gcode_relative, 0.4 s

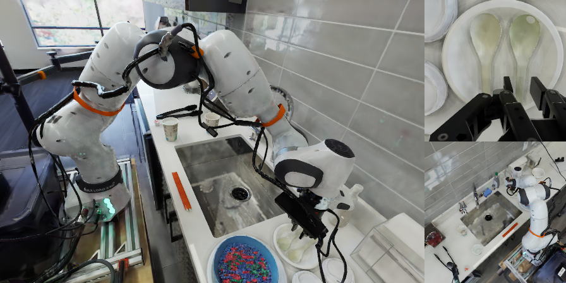R 568 -346 45, 1 0 -100, -19 98 0, 28. Camera 129 -602 657, 33 76 -56, 93 -36 5

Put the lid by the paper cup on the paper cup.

G91 G1 X32.6 Y-41.0 Z12.8 A-0.1 B0.0 C-13.9 S27.5
